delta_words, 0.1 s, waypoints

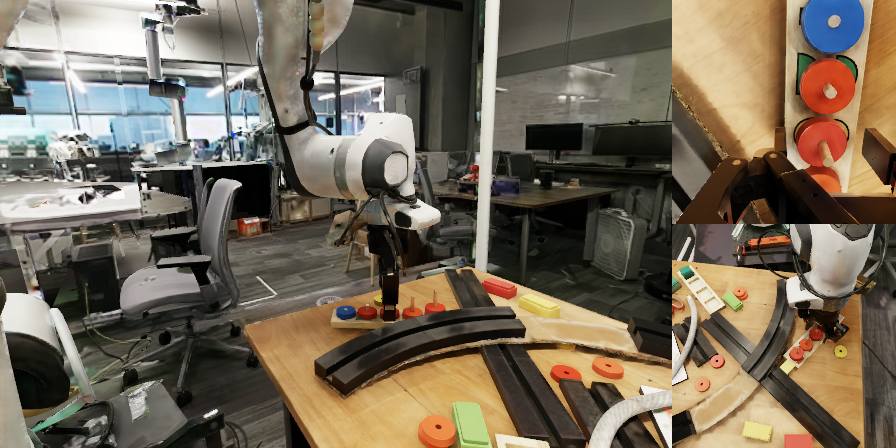R 88 312 623, -1 100 0, 9 0 100, 56. Camera 338, -1 23 97, 100 3 0

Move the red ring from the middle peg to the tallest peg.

R right 2 up 3 near 2 tipright 1 open 1
